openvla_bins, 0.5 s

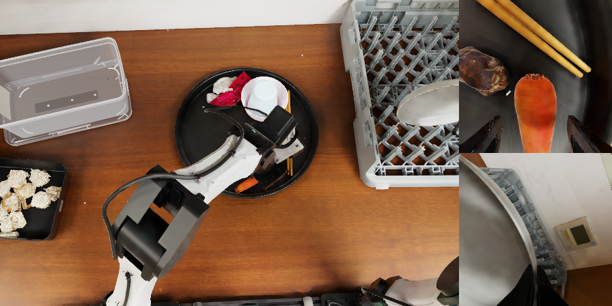R 502 -128 743, -15 -75 64, 47 -62 -62, 3. L 89 37 912, 21 21 95, 58 76 -30, 54. Camera 893, 0 -37 -93

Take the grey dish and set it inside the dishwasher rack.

151 138 152 128 128 128 0 128 128 128 128 128 128 148
